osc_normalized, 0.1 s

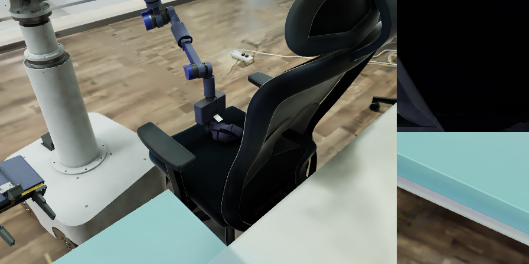R 428 -425 813, 92 -1 -40, 11 -95 28, 82. L 322 373 492, 11 -1 -99, -15 -99 0, 43. Camera 906 -510 1353, -46 62 -64, 80 60 0

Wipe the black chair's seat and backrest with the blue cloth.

[0.000, 0.000, 0.000, 0.000, 0.000, 0.000, -1.00, -0.006, -0.036, 0.000, 0.001, -0.001, -0.032, 0.27]
